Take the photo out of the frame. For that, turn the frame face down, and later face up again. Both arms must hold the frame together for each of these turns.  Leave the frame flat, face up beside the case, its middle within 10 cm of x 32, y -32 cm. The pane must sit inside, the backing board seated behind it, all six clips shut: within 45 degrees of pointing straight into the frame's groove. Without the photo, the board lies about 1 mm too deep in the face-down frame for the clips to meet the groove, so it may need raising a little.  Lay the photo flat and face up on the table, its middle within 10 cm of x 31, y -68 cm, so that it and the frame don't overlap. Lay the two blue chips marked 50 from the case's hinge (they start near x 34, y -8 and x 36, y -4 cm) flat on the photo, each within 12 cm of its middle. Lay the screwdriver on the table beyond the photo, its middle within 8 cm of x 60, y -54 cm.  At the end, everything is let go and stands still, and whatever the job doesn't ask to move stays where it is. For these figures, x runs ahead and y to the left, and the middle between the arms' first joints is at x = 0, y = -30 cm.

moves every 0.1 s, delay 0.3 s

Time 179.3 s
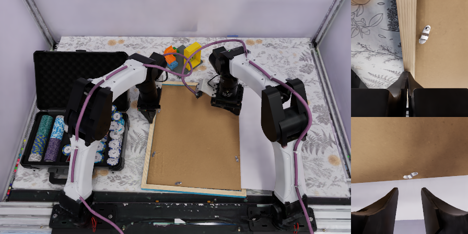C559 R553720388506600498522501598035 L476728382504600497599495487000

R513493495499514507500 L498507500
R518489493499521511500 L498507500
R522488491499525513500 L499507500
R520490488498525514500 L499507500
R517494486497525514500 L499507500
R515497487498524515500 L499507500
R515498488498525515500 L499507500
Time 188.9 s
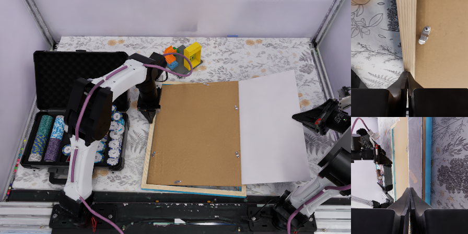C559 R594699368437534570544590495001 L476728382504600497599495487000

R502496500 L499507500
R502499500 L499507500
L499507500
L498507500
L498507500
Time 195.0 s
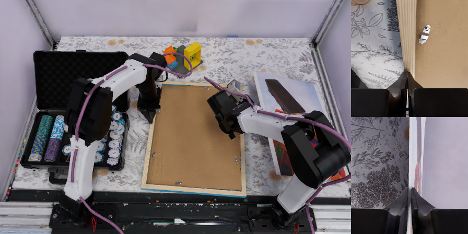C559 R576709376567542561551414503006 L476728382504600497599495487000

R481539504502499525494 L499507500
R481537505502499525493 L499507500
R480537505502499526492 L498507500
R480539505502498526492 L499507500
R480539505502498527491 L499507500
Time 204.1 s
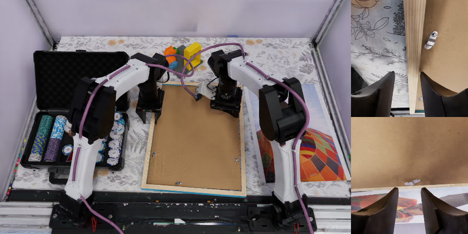C559 R552724387506600496522502598034 L474730383499600495599501488037

R500509501 L505500501503498500500
R500506501 L505503501503498500500
R500506501 L504504501503498500500
R499506501 L504504501503498500500
R500506501 L504504501503498500500
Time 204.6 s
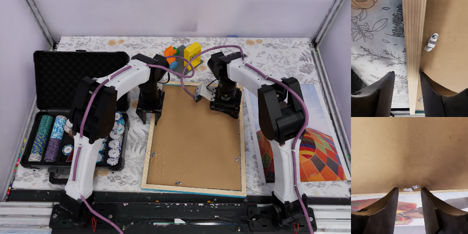C559 R552726388506600497522502598034 L475730382498600494599501488037

R500506501 L505504501503498500500
R500506501 L505504501503498500500
R500505501 L504504501503498500500
R500504501 L504504501503498500500
R500504501 L504504501502498501500
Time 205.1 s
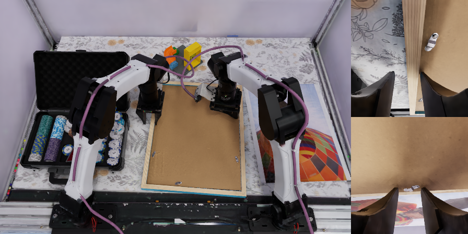C559 R552727388506600497522501598034 L475730382499600495599501488037

R500505501 L504504501502498501500
R500504501 L504504501502498501500
R500504501 L504504501502498501500
R500505501 L504504501502498501500
R500504501 L504504501502498501500
R500504501 L504504501502498501500
R500505501 L504504501502498501500
R501502501501508500500 L504504501502498501462
R501499501501516500500 L504504501502498501462
R501499501502523500500 L501504501502498502476
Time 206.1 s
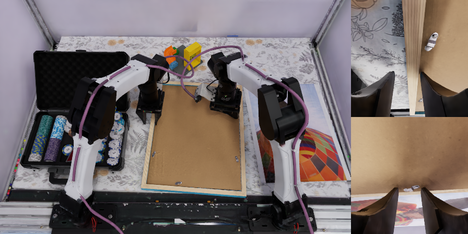C559 R552727388506600497522501598034 L475730382499600495599501488037

R499499501501527500500 L497504501502499504486
R500499502501529500500 L497504501502499503486
R500499503500531500500 L497504501502499503486
R502499503500531500492 L497504501502499503490
R503499503500532500492 L497504501502499503490
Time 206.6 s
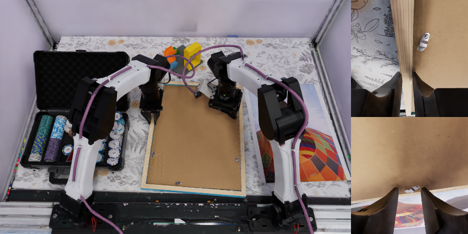C559 R552727388506600499541499591034 L477730382501600496599498489015

R504499502500532500490 L497504501502499503490
R503499501499532500495 L497504501502499503490
R504499501499531500493 L497504501502499503490
R504499501499531499500 L497504501502499503490
R504499500499531500494 L497504501502499503490
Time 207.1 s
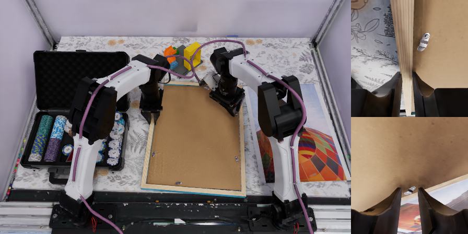C559 R552727390505600500569497572023 L477730382501600496599498489015

R504499500499531500500 L497504501502499503490
R505499499499532500494 L497504501502499503490
R505500499498532499500 L497504501502499503490
R504501499498524499485 L497504501502499503490
R504503499498515499486 L496504501502499503490
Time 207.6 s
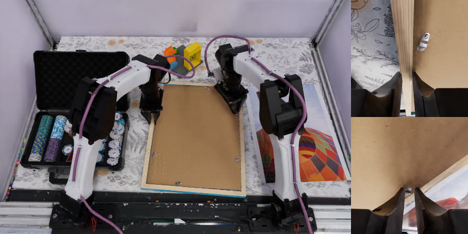C559 R554727391505600500589496545015 L477730382501600496599498489015

R504503498498509499493 L497504501502499503490
R504503498498505499493 L497504501502499503490
R504503498498504499493 L497504501502499503490
R504503498498503499493 L497504501502499503490
R504503498498503499493 L497504501502499503490
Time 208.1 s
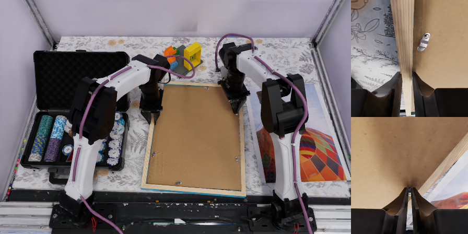C559 R554727391503600499596497528007 L477730382501600496599498489015

R504503498498503498493 L497504501502499503490
R504502498498502499493 L497504501502499503490
R504502498 L497504501502499503490
R503502498 L497504501502499503490
R503502499 L497504501502499503490
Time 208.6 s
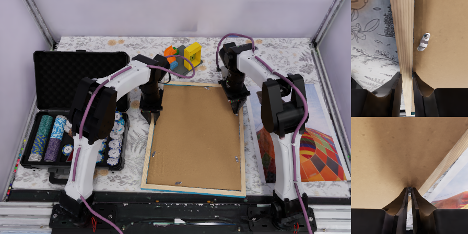C559 R554727391503600499596497526007 L477730382501600496599498489015

R503502499 L497504501502499503490
R503502499 L497504501502499503490
R503502499 L497504501502499503490
R503502499 L497504501502499503490
R503502500 L497504501502499503490
